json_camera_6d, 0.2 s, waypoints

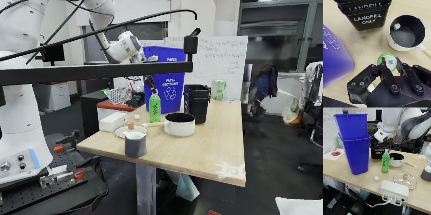R -39 -96 1128, 47 85 22, -8 29 -95, 30. Camera 434, 1 -96 -29
{"arm": {"position": [-0.039, -0.096, 1.128], "rotation": [0.879, -0.430, -0.208, -0.082, 0.293, -0.953], "gripper": 0.030}}

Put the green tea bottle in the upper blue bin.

{"arm": {"position": [-0.040, -0.130, 1.115], "rotation": [0.879, -0.431, -0.206, -0.081, 0.290, -0.954], "gripper": 0.000}}
